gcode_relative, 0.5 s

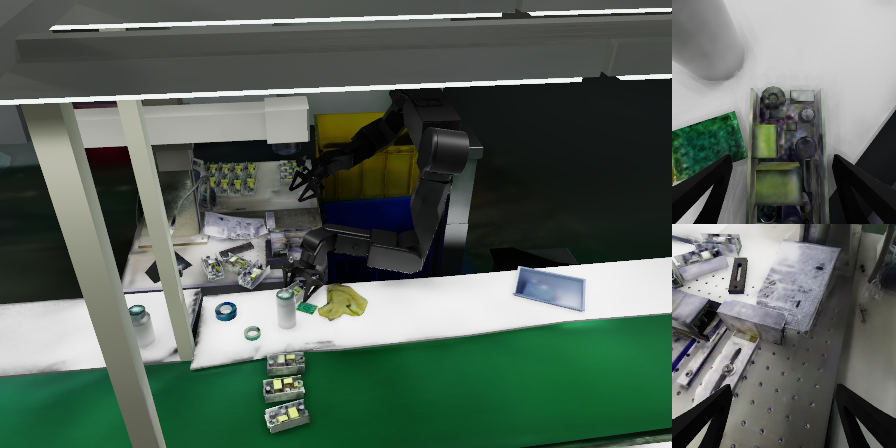R 406 -187 102, 76 28 -58, 35 -94 1, 80. L 433 230 -3, 41 38 -83, 68 -74 0, 80. Camera 455 1631 1210, -9 -82 -56, -99 10 0

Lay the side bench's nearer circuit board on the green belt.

T1 G91 G1 X0.0 Y0.0 Z0.0 A0.0 B0.0 C0.0 S80.4
T2 G91 G1 X-0.6 Y0.8 Z-1.3 A0.1 B0.4 C-0.1 S77.9
